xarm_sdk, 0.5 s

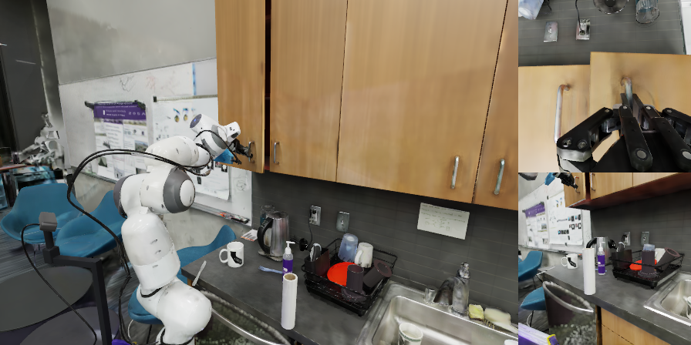R 640 -18 590, 76 -39 -51, 46 89 0, 11. Camera -590 -442 794, 93 29 -22, 29 -96 0
arm.set_servo_cartesian([640.4, -18.0, 590.5, 179.9, 59.3, 152.7])
arm.set_gripper_position(108)

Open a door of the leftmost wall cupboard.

arm.set_servo_cartesian([535.8, 113.3, 593.0, 180.2, 60.0, 149.0])
arm.set_gripper_position(0)
